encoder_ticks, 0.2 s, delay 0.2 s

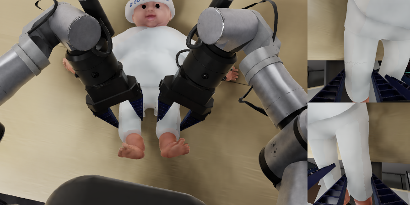R joints -68 -25 59 -50 -101 96 -46, 274 -48 134, -57 29 -77, -23 -96 -19, 47. L joints -46 31 -39 -73 87 94 26, 265 45 117, -46 -45 -77, 52 -84 18, 53. Camera 164 -32 1055, 16 3 -99, 19 -98 0
1278,1766,2723,1482,893,3144,1523,47,1520,2399,1605,1219,3037,3113,2341,53

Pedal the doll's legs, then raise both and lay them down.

1277,1765,2723,1482,894,3144,1523,44,1520,2400,1603,1219,3039,3113,2341,49
